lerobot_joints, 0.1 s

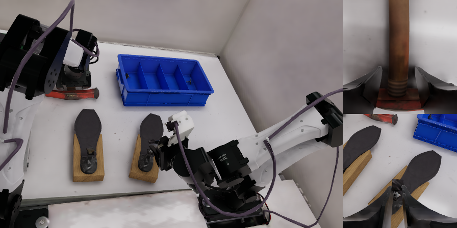R joints 93 67 23 5 68 29, 136 -59 132, 91 33 -26, 37 -92 13, 15. L joints -24 122 81 -14 -17 -23, 464 141 18, 60 6 -80, 10 -100 0, 51. Camera -267 192 715, 61 -39 -69, -25 -92 30
{"right_j1.pos": 93.3, "right_j2.pos": 67.3, "right_j3.pos": 23.5, "right_j4.pos": 5.2, "right_j5.pos": 68.1, "right_j6.pos": 29.2, "right_grip.pos": 17, "left_j1.pos": -23.5, "left_j2.pos": 122.3, "left_j3.pos": 80.8, "left_j4.pos": -13.7, "left_j5.pos": -17.2, "left_j6.pos": -23.0, "left_grip.pos": 59}

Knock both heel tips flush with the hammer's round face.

{"right_j1.pos": 93.9, "right_j2.pos": 67.7, "right_j3.pos": 23.3, "right_j4.pos": 4.7, "right_j5.pos": 68.4, "right_j6.pos": 30.3, "right_grip.pos": 0, "left_j1.pos": -23.5, "left_j2.pos": 122.3, "left_j3.pos": 80.8, "left_j4.pos": -13.7, "left_j5.pos": -17.2, "left_j6.pos": -23.0, "left_grip.pos": 60}
